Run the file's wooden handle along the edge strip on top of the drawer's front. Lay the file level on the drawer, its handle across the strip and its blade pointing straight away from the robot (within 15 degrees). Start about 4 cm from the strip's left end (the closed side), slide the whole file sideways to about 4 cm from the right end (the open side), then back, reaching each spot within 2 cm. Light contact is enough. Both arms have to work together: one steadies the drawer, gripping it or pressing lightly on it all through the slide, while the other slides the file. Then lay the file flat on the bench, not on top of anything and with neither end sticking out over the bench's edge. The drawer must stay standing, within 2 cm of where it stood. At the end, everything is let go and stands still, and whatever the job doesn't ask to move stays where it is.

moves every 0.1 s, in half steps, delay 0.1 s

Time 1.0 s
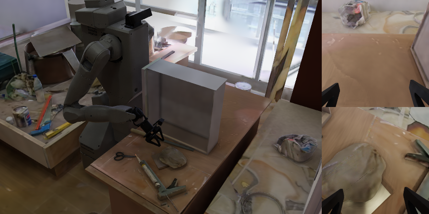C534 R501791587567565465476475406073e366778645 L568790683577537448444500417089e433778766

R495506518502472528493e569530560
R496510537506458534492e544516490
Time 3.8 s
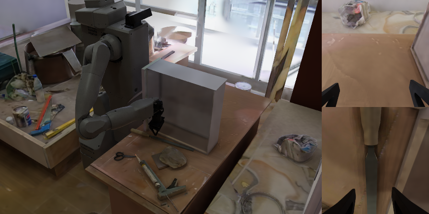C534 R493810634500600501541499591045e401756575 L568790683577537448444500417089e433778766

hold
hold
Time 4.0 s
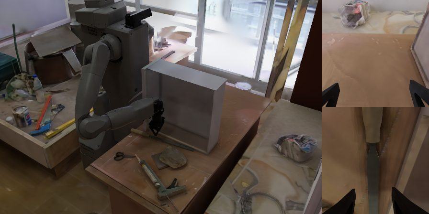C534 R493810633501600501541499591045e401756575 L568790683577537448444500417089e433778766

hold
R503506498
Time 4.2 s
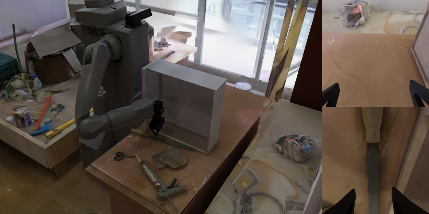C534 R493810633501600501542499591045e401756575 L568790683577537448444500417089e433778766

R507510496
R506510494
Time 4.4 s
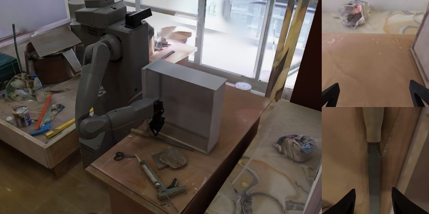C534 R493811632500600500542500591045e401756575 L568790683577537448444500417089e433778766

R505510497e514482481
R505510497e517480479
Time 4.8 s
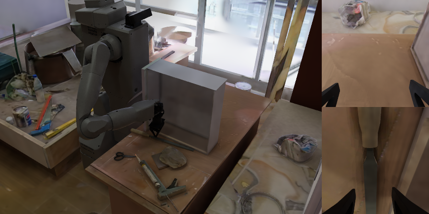C534 R494814633500600501541499591045e403754573 L568790683577537448444500417089e433778766

R504512492
R505510497e511488488
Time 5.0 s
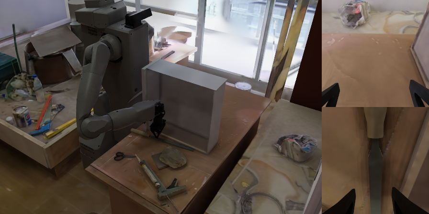C534 R495814631500600500542500591045e404754573 L568790683577537448444500417089e433778766

R505510497e513486487
R509508492
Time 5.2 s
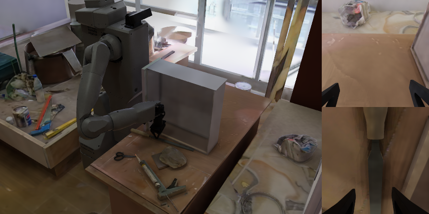C534 R494816632500600501541500591045e404753572 L568790683577537448444500417089e433778766

R509504489
R504510495
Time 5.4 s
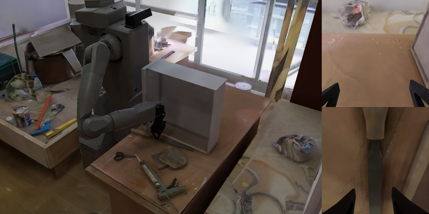C534 R495817631500600500542500591045e405753572 L568790683577537448444500417089e433778766

R503512498
R503512498
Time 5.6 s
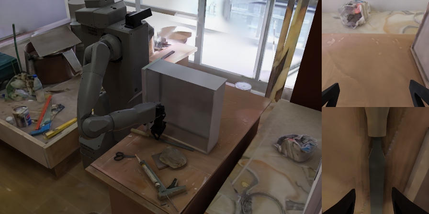C534 R496817631500600500542500591045e405753572 L568790683577537448444500417089e433778766

R502512499e507492493
R501512502e509492492
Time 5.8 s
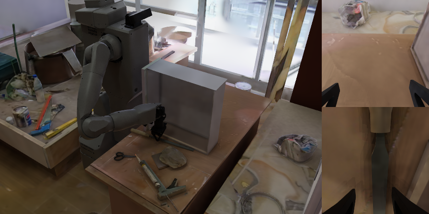C534 R496819630500600500542500591045e405752571 L568790683577537448444500417089e433778766

R502510499
R507506496
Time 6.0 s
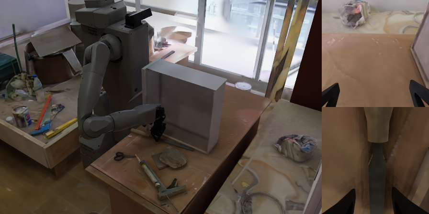C534 R495821631499600500541500591045e406752571 L568790683577537448444500417089e433778766

R503508498
R502512499
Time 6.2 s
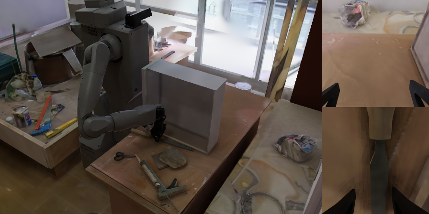C534 R495821630500600500542500591045e406752571 L568790683577537448444500417089e433778766

R501512502
R501512502
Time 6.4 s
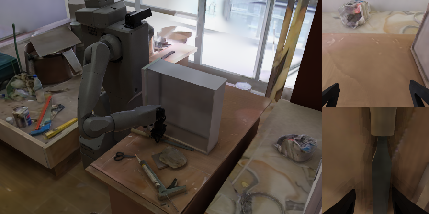C534 R496822629500600500542500591045e406752571 L568790683577537448444500417089e433778766

R501512504
R499514506
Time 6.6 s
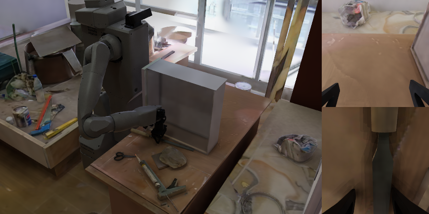C534 R497823629500600499542500591045e406752571 L568790683577537448444500417089e433778766

R498516504
R500500500
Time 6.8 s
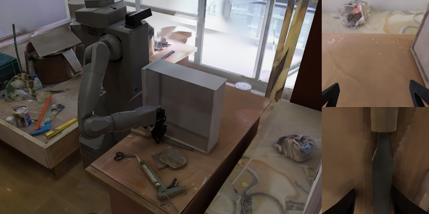C534 R497823629500600499542500591045e406752571 L568790683577537448444500417089e433778766

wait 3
R502500503500500500486
R502498506500500500486
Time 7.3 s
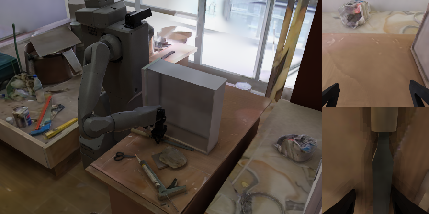C534 R497823629500600499542501591042e406752571 L568790683577537448444500417089e433778766

R502498506500500500462
R501498504500500500470
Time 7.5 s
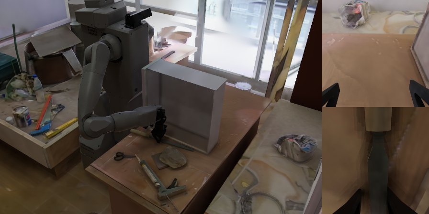C534 R497823629501600500542500591025e406752571 L568790683577537448444500417089e433778766

R497498499498500501482
R499498498498500501482
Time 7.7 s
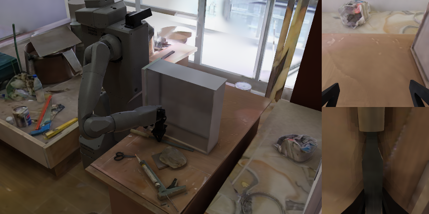C534 R497823630501600500542500591019e407752571 L568790683577537448444500417089e433778766

R500498500498500501482
hold
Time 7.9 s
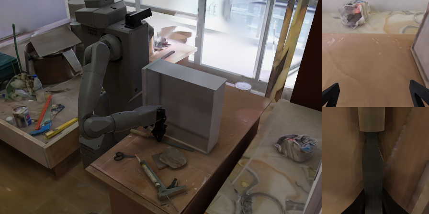C534 R497823630501600500542500591019e407753571 L568790683577537448444500417089e433778766

hold
hold
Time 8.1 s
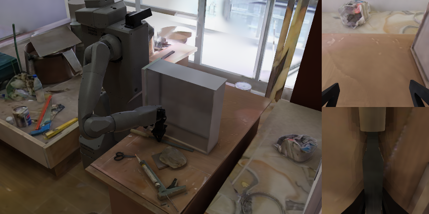C534 R497823630500600500542500591019e407753572 L568790683577537448444500417089e433778766

hold
R496476498
R494450494502500499490
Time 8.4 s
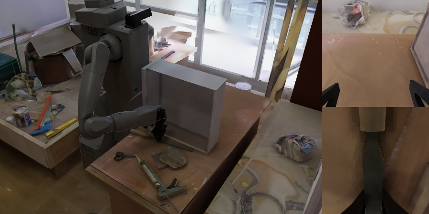C534 R497823630500600499542501591019e407752571 L568790683577537448444500417089e433778766

R496410491507500496490
R502378474506500494490
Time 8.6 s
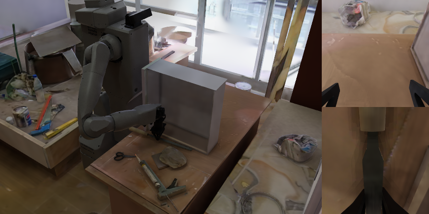C534 R494818632498600502542499591019e406751570 L568790683577537448444500417089e433778766

R508362466508502490490 Le507500514
R509364470513504487490 Le509500518
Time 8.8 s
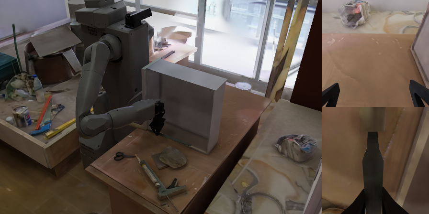C534 R494806629499600505543496590019e404746566 L568790683577537448444500417089e433778766

R502368474519506485490
R501370473520506487490e462418453
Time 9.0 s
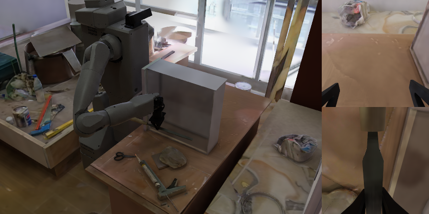C534 R495793628503599511544488589019e402740562 L568790682577537448444500417089e434778767

R502368470519508485490e460416457
R506364469518510483490
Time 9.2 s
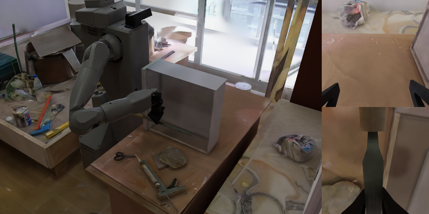C534 R494781626507598520546480587019e398733558 L568790683577537448444500417089e434778768

R504366471514510486490
R499372474512508489490
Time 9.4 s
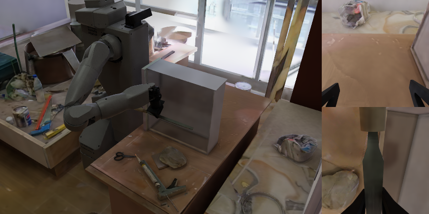C534 R494768624512596526548472583019e395725555 L568790683577537448444500417089e434778768

R504370473506508491490
R505366475500508493490
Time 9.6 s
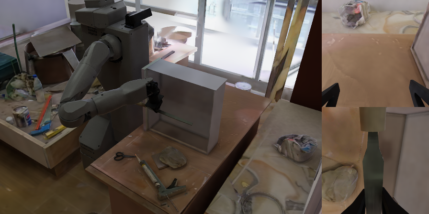C534 R494756621514594530550467580019e392719552 L568790683577537448444500417089e434778768

R506364477498504494490 L496494498499504498500
R507364478498502494490 L492490496497508499500
